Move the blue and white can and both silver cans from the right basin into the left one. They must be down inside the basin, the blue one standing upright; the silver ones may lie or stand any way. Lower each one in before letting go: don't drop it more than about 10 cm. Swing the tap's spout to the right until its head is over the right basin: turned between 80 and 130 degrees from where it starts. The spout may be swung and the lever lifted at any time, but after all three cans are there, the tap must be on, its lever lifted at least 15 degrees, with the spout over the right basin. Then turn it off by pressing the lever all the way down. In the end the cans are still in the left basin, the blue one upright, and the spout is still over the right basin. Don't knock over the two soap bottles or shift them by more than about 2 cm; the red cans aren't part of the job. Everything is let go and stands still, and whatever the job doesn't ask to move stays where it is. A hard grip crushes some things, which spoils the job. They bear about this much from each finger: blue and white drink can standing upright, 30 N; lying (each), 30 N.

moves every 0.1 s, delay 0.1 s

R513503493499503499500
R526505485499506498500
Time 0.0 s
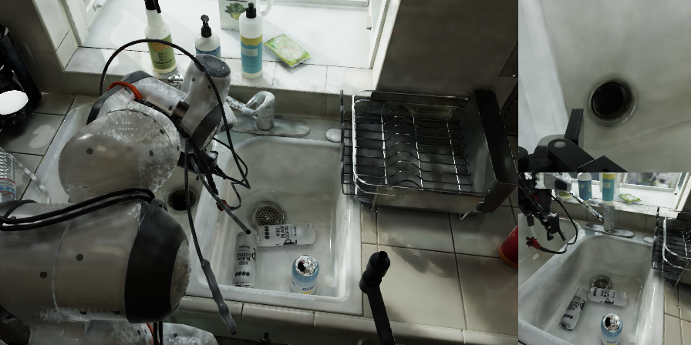C553 R451712415471596505409471529087e453603302

R538507478498509496500
R534505481499508496500
R535504479499509496500
R536505477499510495500
R541507474499511494500
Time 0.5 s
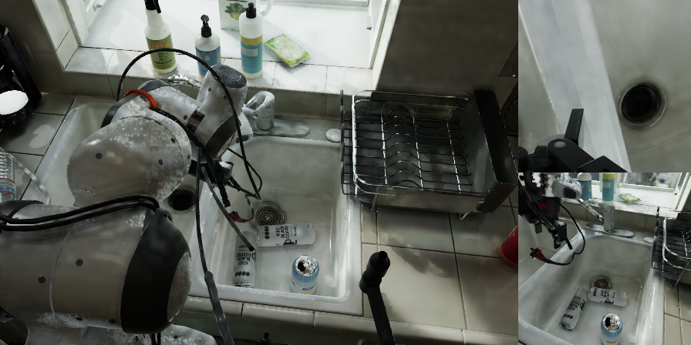C553 R462716410474596504411474537087e454603301

R533504478500509495500
R533506478500509496500
R535508477500510495500
R540511474499511495500
R532508479499509495500
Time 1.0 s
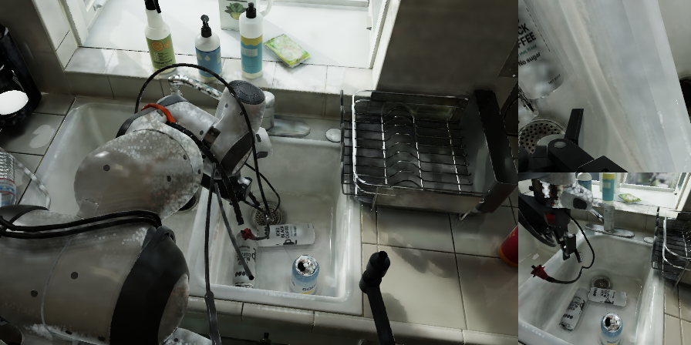C553 R474720403479598505414479547087e454603298

R533508478499509495500
R534509478499510495500
R539512475499511495500
R531509480500509496500
R532510479500509495500
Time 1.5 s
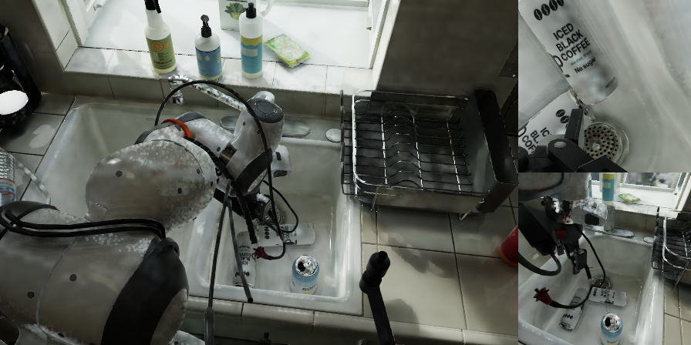C553 R486725396483598504420484557087e454603297

R534511479499509495500
R539514476498510494500
R532511481499508496500
R534513480498509496500
R536515480498510495500
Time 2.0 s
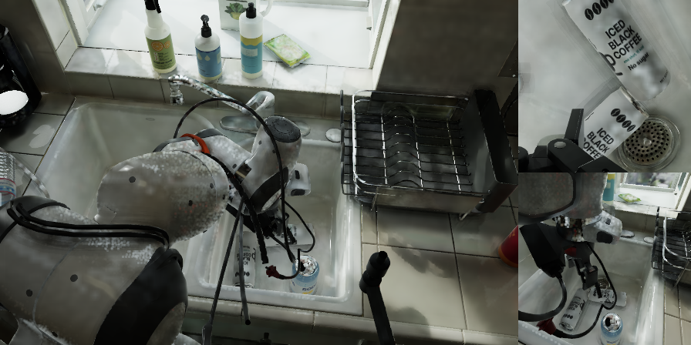C553 R498730388488599504426488566087e454603298

R541517477498511494500
R533514482498508496500
R534515481498508496500
R536515481498509495500
R539517479497510495500
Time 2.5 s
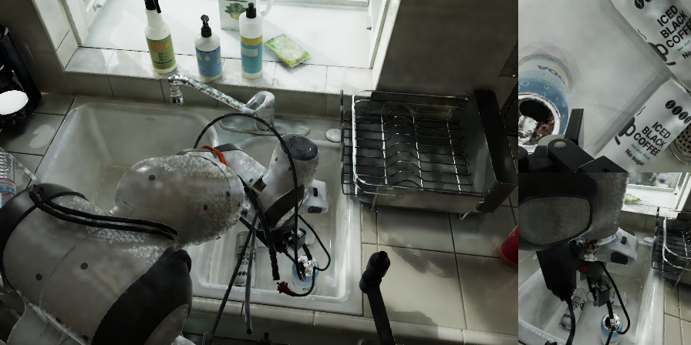C553 R509735382492600504432492573087e456603300

R533514481498508496500
R530513483498508496500
R527511486498507496500
R525510487498506496500
R523508489498505497500
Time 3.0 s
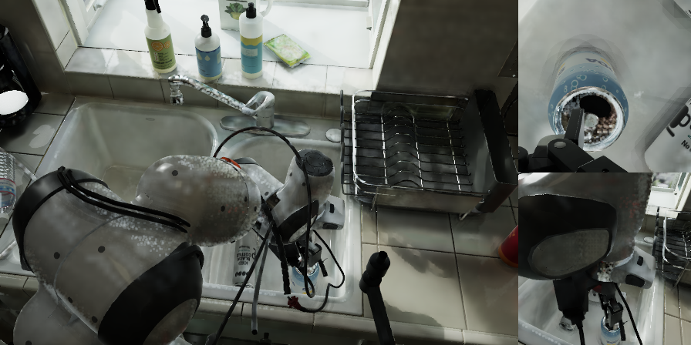C553 R519740376496600502439496579087e459603304

R521507490499505497500
R519505492499504497500
R518504493499504497500
R517503494499503498500
R516503494499503498500
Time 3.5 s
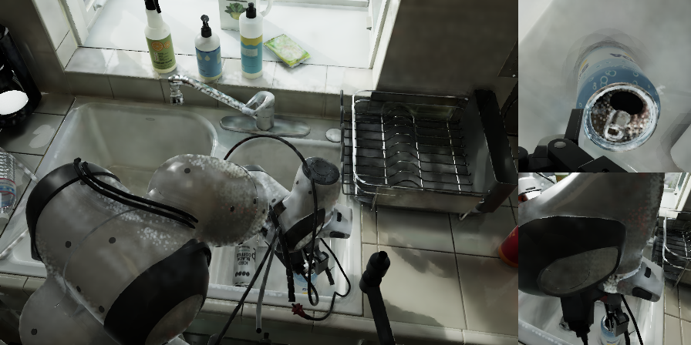C553 R523742373498600501443498582087e461603306

R517503494499503498500
R515502496499502498500
R513501497499502498500
R512500498
R511499499
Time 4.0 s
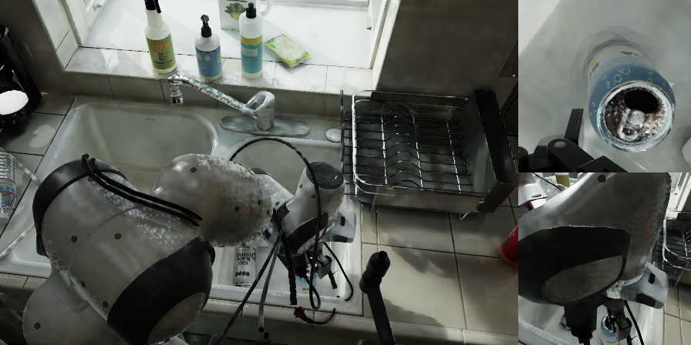C553 R525744372498600501445498583087e462603307

R511499498
R510498498
R508499499
R505500499
R503500500
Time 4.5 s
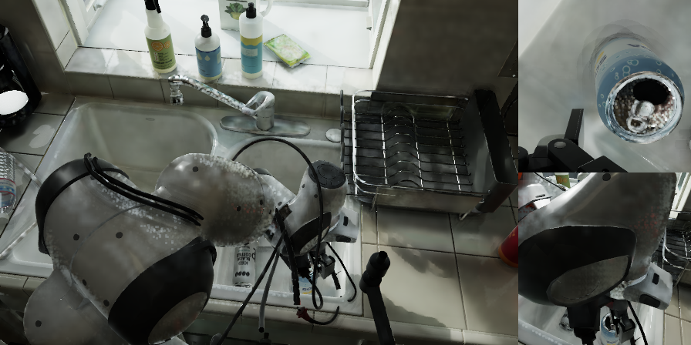C553 R527743371499600500445499584087e462604307

hold
hold
hold
hold
R499510501
R499518501
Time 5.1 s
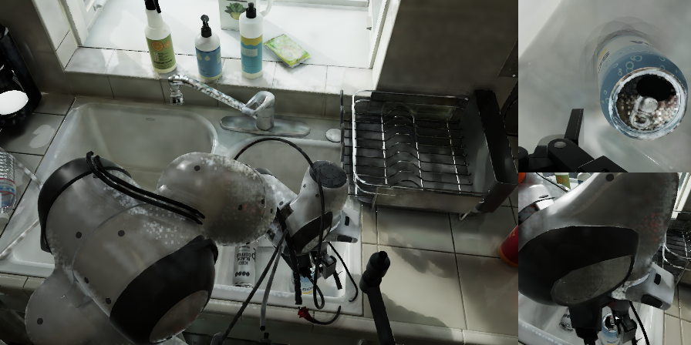C553 R528743371500600500446500584087e463604308

R498524501
R496521500
R495519501
R494516502
R493513503
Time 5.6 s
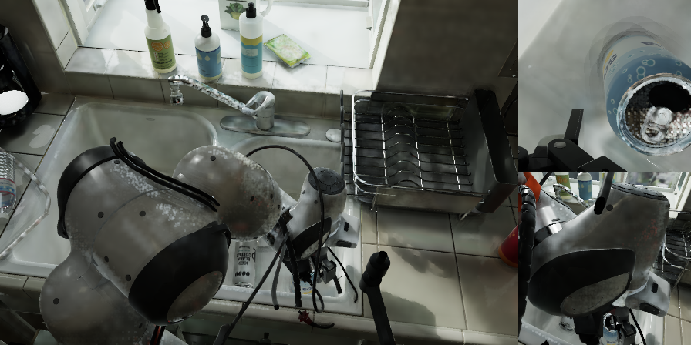C553 R529750371501600499446502584087e466605313

R493512504
R492510504
R492510504
R492510505
R492510505
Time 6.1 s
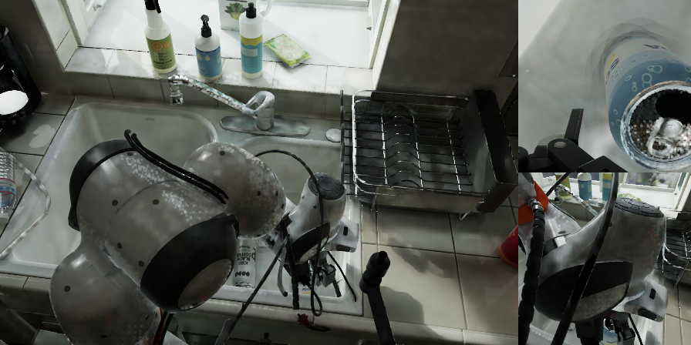C553 R529754371501600499447501585087e468606317

R492507504
R492505504
R492502504
R492501505
R492500505501498501472
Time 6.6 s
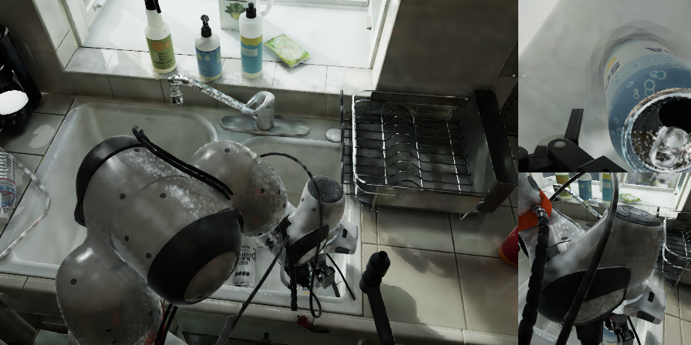C553 R529756370501600499447502585087e469606318

R492500505501498501472
R493500504501498501476
R495500501501499501486
R497500499
R498500498
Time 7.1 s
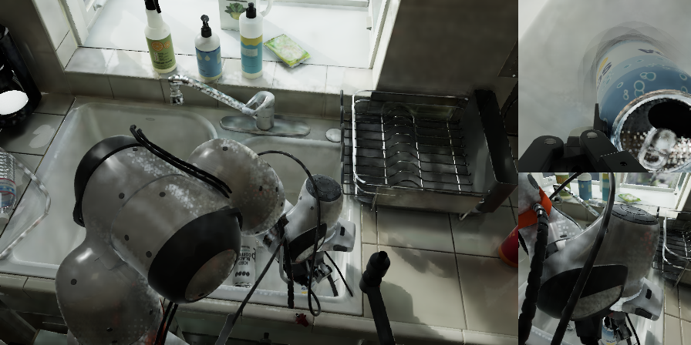C553 R528756372500600500445500584060e468606319

R498500498
R498500498
R498500498
R498500498
R498500498
R498500498
R499500498
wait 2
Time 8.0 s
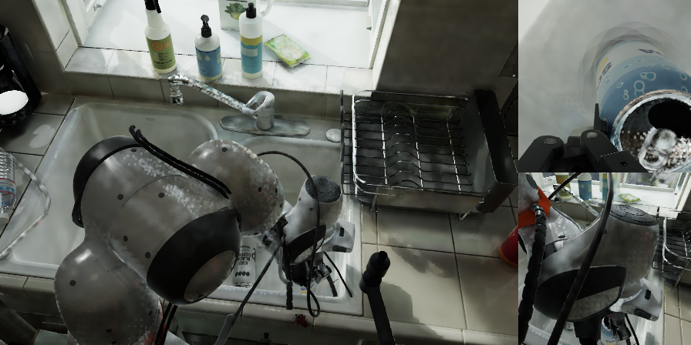C553 R527756372500600500445500584060e468606317

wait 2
R496477500
R491454502500499500500
R481434505500497500500
R472421507501495500500
R465416508501495499500
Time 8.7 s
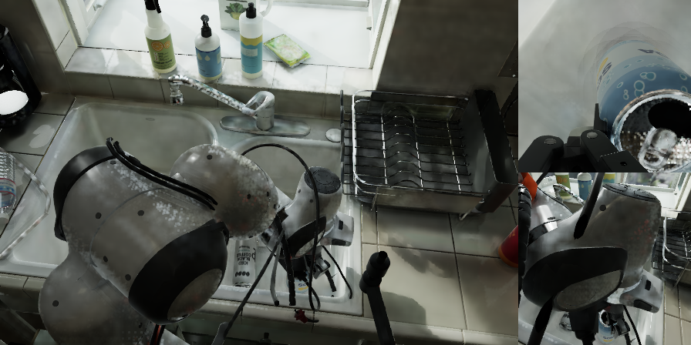C553 R524747373498600500443499582060e463604310

R461418507501495499500
R460421505500495498500
R461423504499495498500
R459427505499495498500
R458430507499495498500
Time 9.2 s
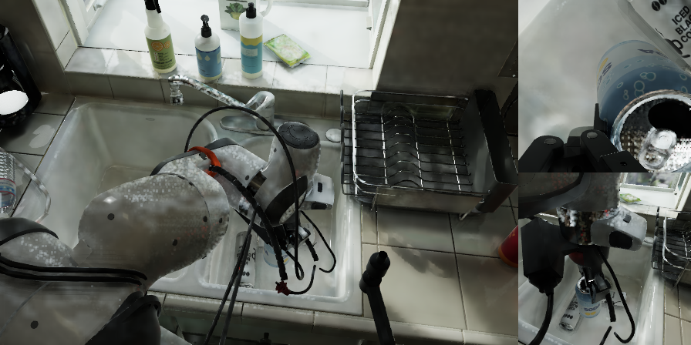C553 R509720376496600501435497576060e449604288

R471449505499497498500
R485467504
R496482502
R502490501498502499500
R502492502498503499500
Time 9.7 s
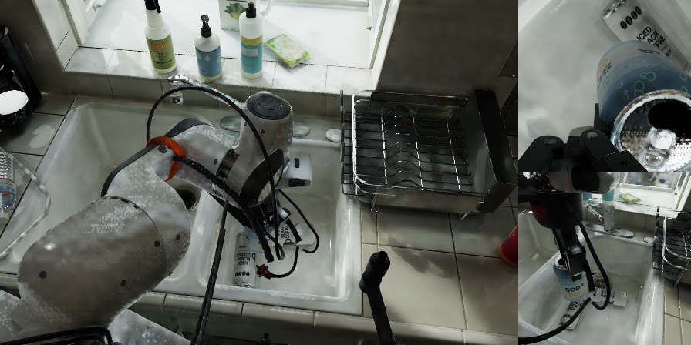C553 R499707377498600502431497572060e442607276

R503492502498503499500
R503492502
R503493502
R503496502
R503499501
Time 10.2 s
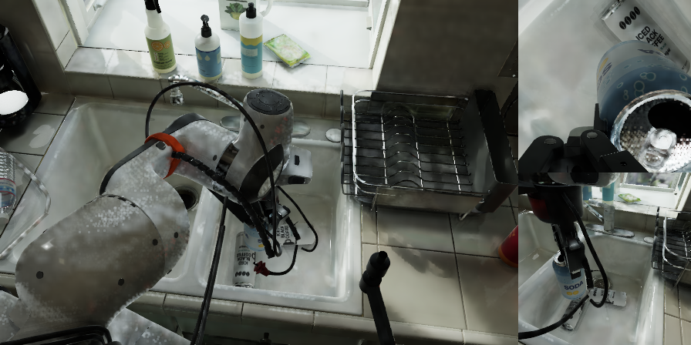C553 R499705378498600501433498574060e442607276

R503501500
R502502500
R502502500
hold
hold
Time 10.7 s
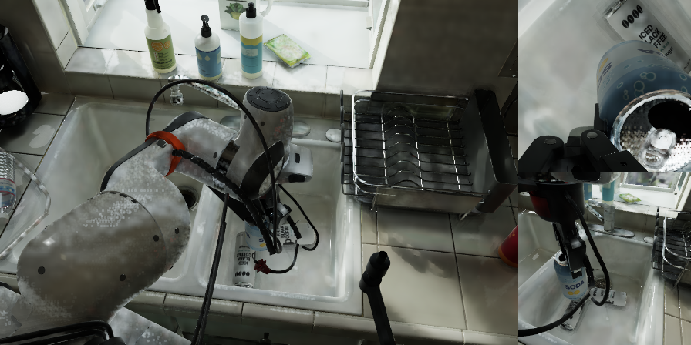C553 R500705378499600500433499574060e443607277

hold
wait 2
R481486504501497500500
R462473508501495501500
R450468511501494501500
R445469511502494501500
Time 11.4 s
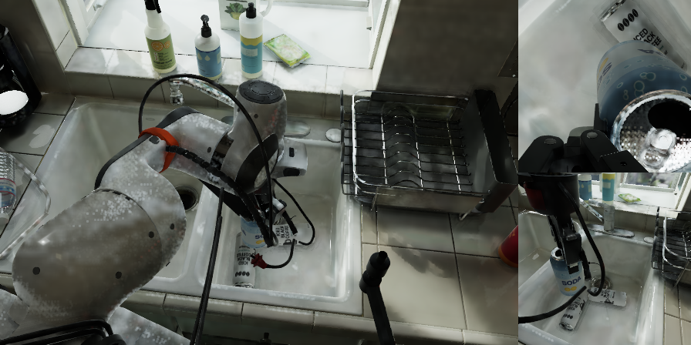C553 R495702380499600499431500572060e442607276

R447474508502495502500
R461483504502497502500
R461488504502497503500
R459491505501497503500
R452492507501497503500
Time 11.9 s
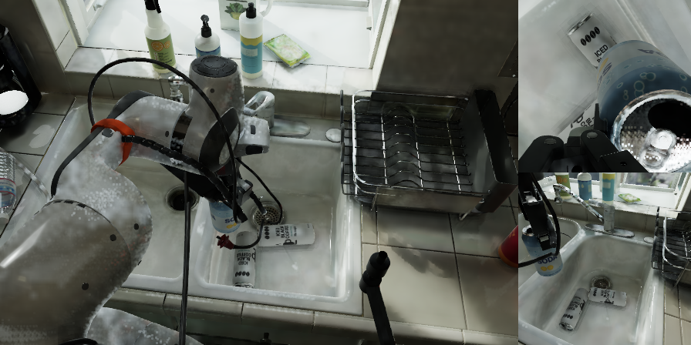C553 R480694384500600500426500567060e441609271

R461493505501497502500
R460495505501497502500
R458497505501497503500
R452498506501497503500
R461499504501498503500
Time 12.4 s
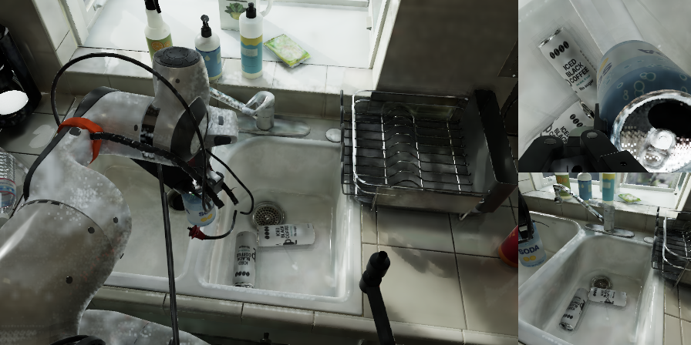C553 R465693387499600500423500563060e441609270

R461502505501498503500
R459505506501497503500
R454508509501496503500
R463508508501497502500
R464513511502497502500
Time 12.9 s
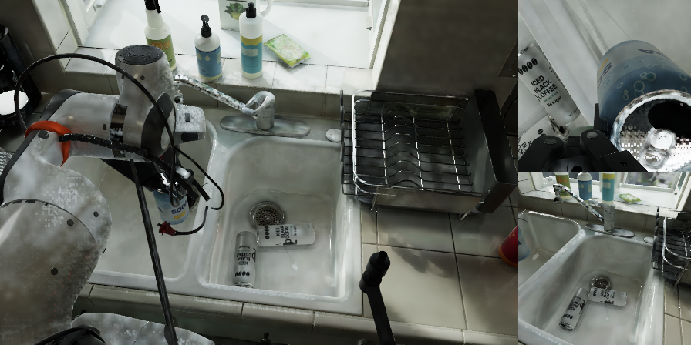C553 R450694388499600499420500559060e442609270

R463518513502497503500
R459523514502497503500
R467520512502498503500
R469525511502498503500
R469529510502498503500
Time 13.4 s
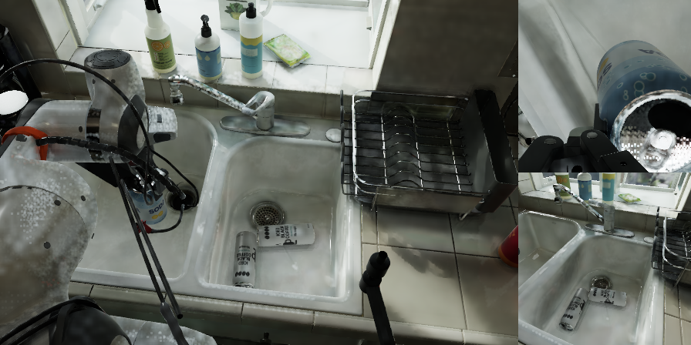C553 R437699392499600499416500555060e442608274

R466534510502497503500
R472529507502498503500
R474533507502498503500
R475536507502498503500
R474541507502497503500
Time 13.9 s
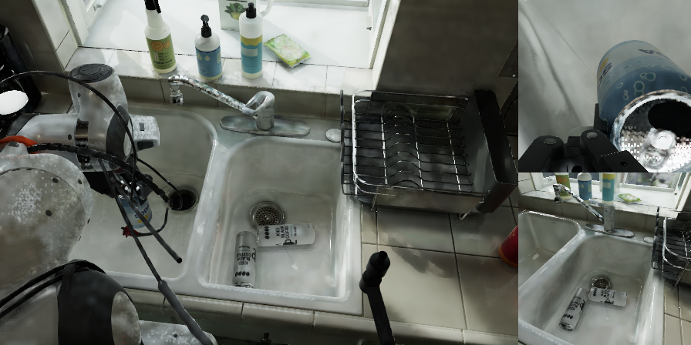C553 R426709394498600499414499551060e443606281

R479534505502498502500
R480536505501498502500
R481539506502498503500
R479544506502498503500
R484536504501499503500
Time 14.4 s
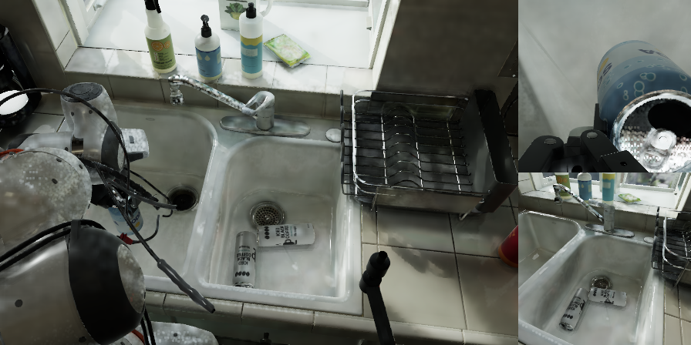C553 R418721396498600500411498546060e443604291

R483538503501499502500
R482539505502499502500
R481544505502498502500
R486536504
R487538504501498501500
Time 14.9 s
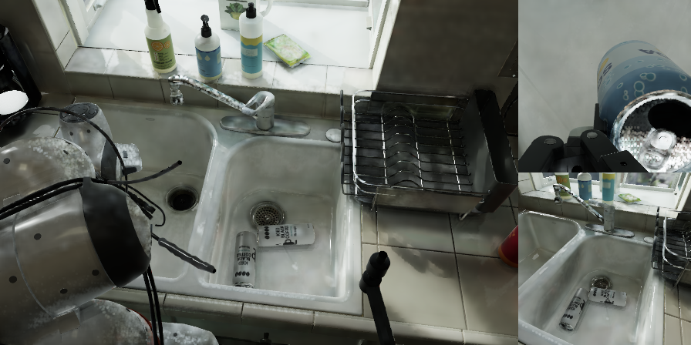C553 R411735398496600499410496543060e443603304

R486539506502498501500
R483543507502497501500
R486535505
R488537505
R489536507501499501500
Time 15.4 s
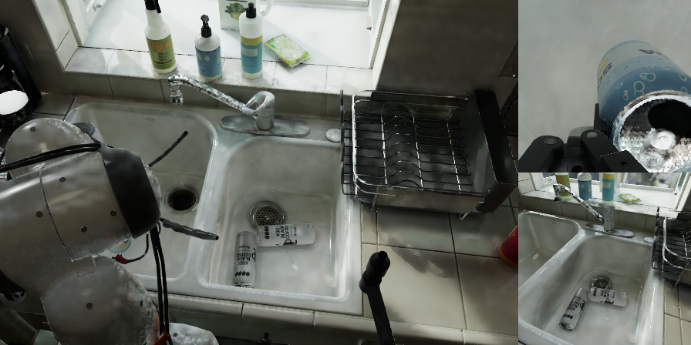C553 R405748398496600499408496539060e443605318

R490535507
R492528506
R495525506
R498521506
R500519506
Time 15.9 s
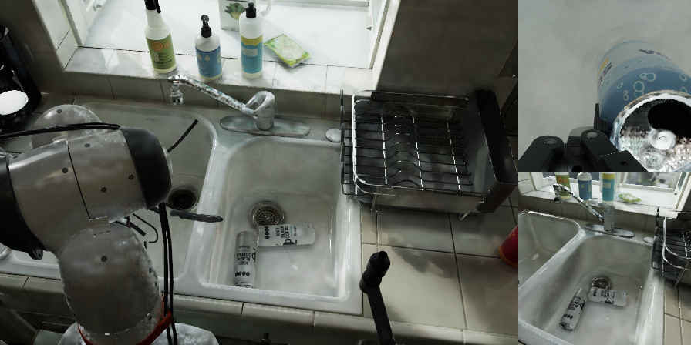C553 R402760399496600499407496537060e444609332

R500517505
R500515504
R500510504
R501509504
R502509504
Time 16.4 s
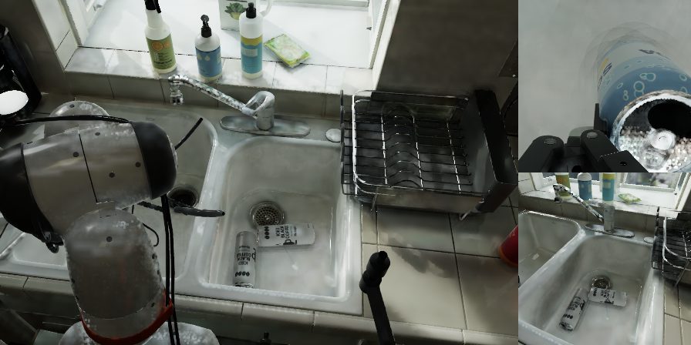C553 R401764399495600499407496537060e444611337

R502510503
R502510503
R502507503
R502504503
R502502503502500501527
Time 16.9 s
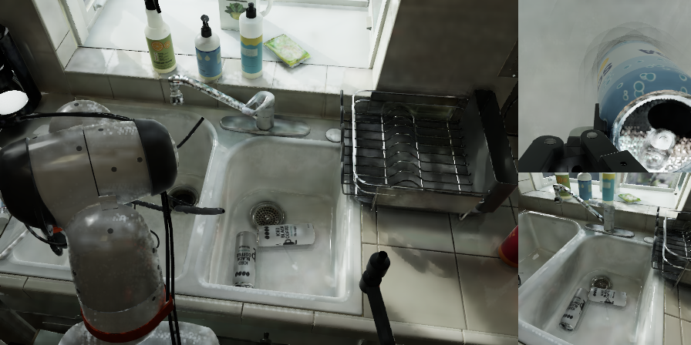C553 R401767399495600498407496537060e444613340

R503501503502500501527
R503500503502500501525
R503501501502500500515
R503501500501500500505
R502501498
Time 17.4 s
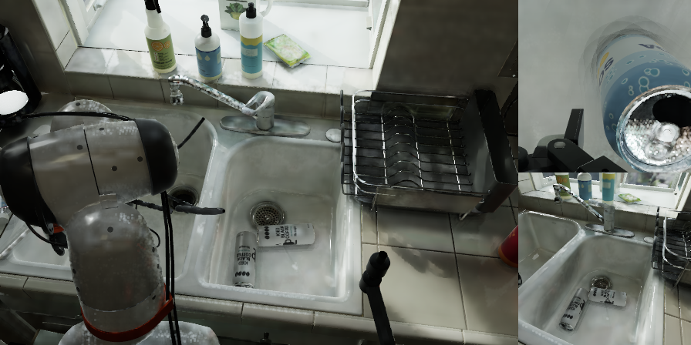C553 R401767401495600500407495537087e444613341

R501500497
R501500497
R501499498
hold
hold
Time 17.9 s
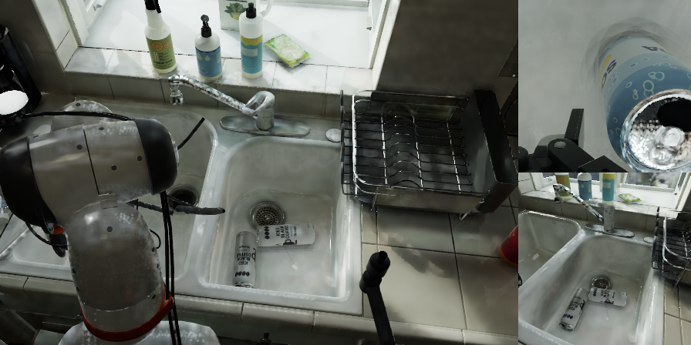C553 R401768400495600500407495537087e444613341

hold
hold
hold
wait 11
R504476499
R508453498
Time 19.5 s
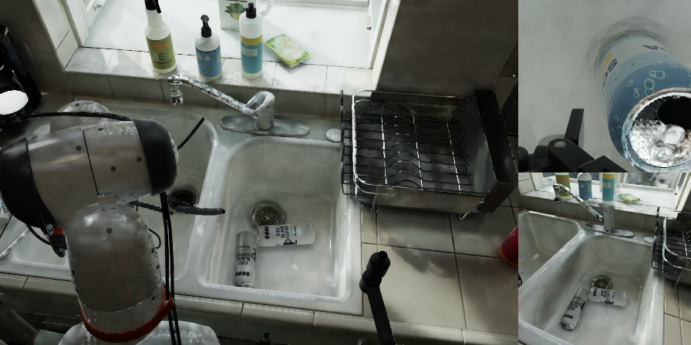C553 R402767400494600500408495538087e444612338

R520433496501496501484
R532423494502494501484
R543421491502492501487
R548424488502492501500
R552429487502492502500
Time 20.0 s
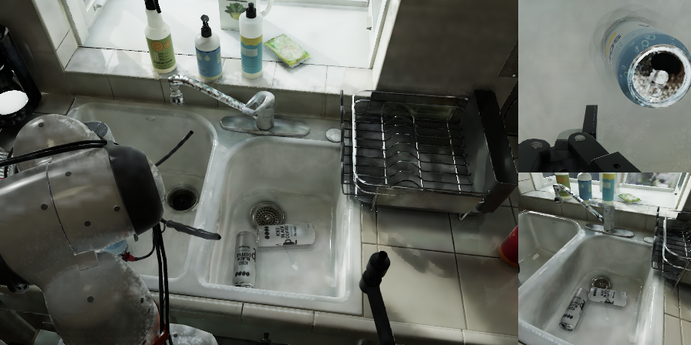C553 R410742400490599501407490535071e444605313

R556434486502492503500
R555449487502492503500
R552462488501493503500
R548472489501494503500
R536482491500495503500
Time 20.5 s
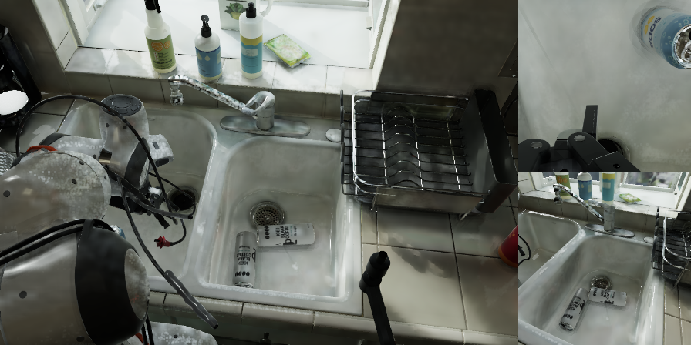C553 R427724397486599503405486529071e444604290

R537488492500495503500
R540491492500495502500
R547492492500495502500
R540493494499495502500
R543495493499495501500
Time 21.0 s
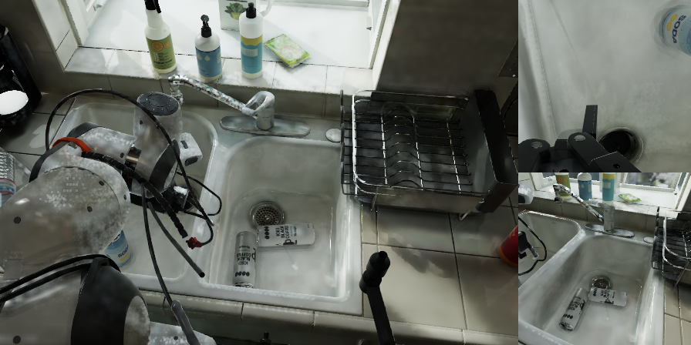C553 R440719394482598504405481525071e445605283

R546497493499495501500
R552499492499494501500
R544500493499495500500
R546500492499495500500
R547500492499495500500
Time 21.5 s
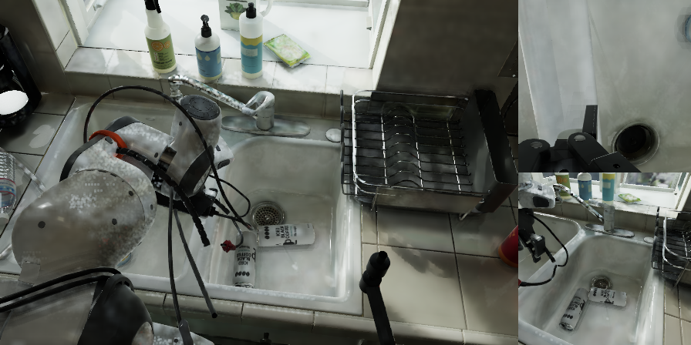C553 R455719392478598504405478522071e446605283

R552500491499494501500
R545499493499495500500
R547499494498495501500
R549499496498495501500
R555499496498494501500
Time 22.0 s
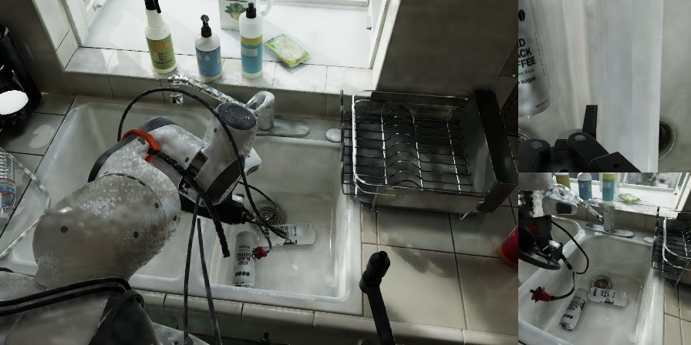C553 R469718389476597506405475518071e447605283

R548500497497495501500
R549507497497495501500
R550513497497494501500
R555518496497493501500
R546515497496494501500
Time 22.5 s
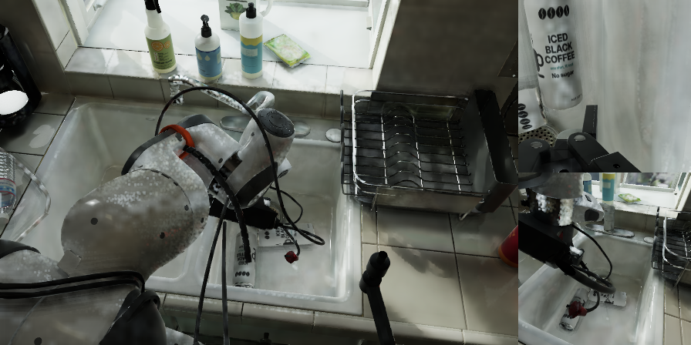C553 R482719387473596506405472513071e450604287

R536526499496495501500
R526536501497494501500
R521546502498494501500
R519541505499495501500
R516545505499497500500
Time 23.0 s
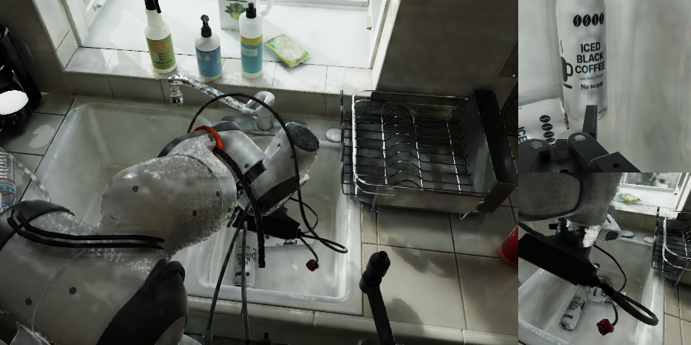C553 R490729385469595504405469509071e455603296

R513548505
R512550505499497499500
R510544504
R510541504
R510537504
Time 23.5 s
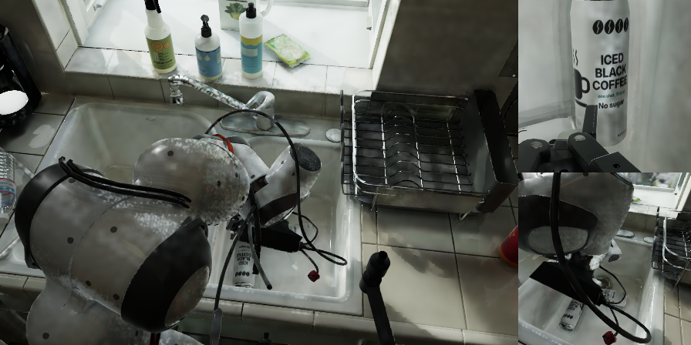C553 R491743385468595502406468507071e460603309

R511533504
R511530503
R511526503
R510523503
R510520504
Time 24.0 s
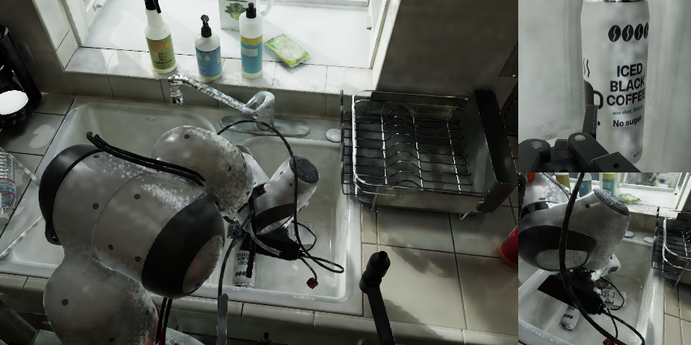C553 R491752385468595502406468507071e463605317

R510518504
R510518505
R510518505
R510516505
R510513505
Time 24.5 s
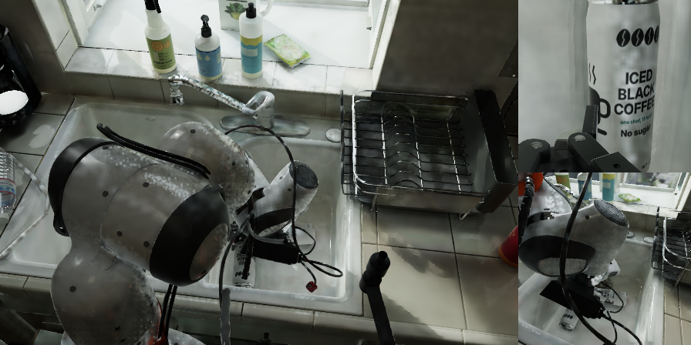C553 R491756385468595502406468507071e464606321

R510510505
R510508506
R510508506
R509507505
R506506503
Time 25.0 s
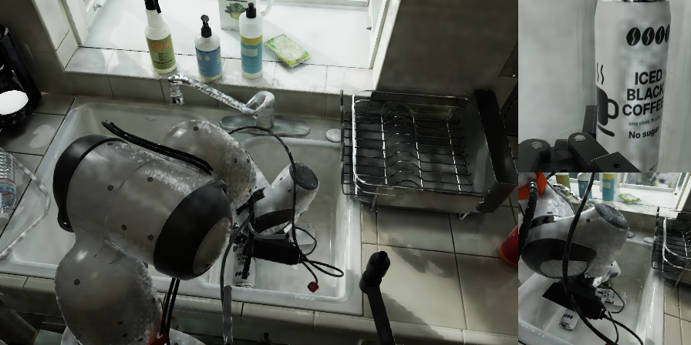C553 R492757385469595502405469506071e464607323

R504504502
R502501501
hold
R499498499
R499498499
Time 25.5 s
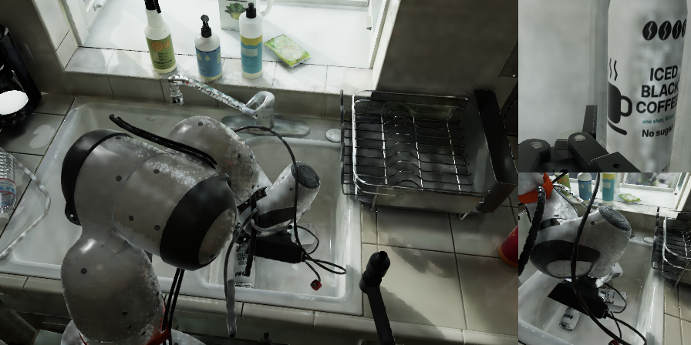C553 R494759386470595501405470506071e465608326

R499498499
R499498499
R499498499
R499498499
R498498499
R498498499
R498498499
R499498499
R499498499
R499499498
R498499498
R498500498
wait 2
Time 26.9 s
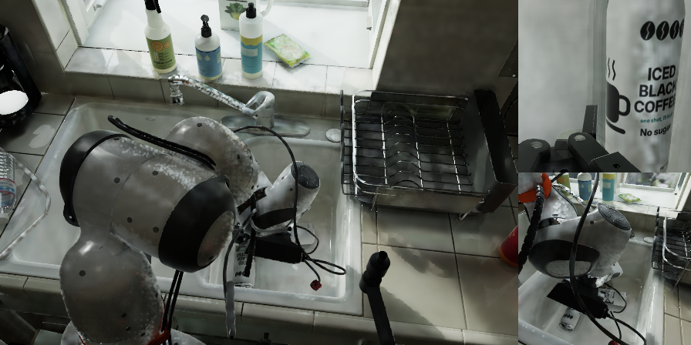C553 R494759386470595501405469506071e465607325

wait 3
R499506500501500507500
R498513500501500513500
R496522499500499511500
R498529501499499507500
R497532503498499504500
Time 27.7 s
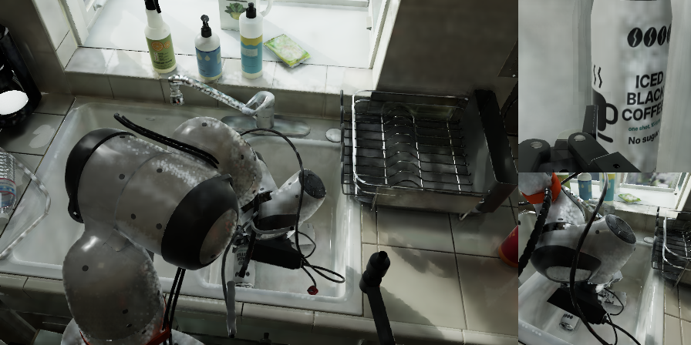C553 R491761385462592504408462506071e466608327

R498526504498499503500
R499523506
R500521507
R501520507
R501519506
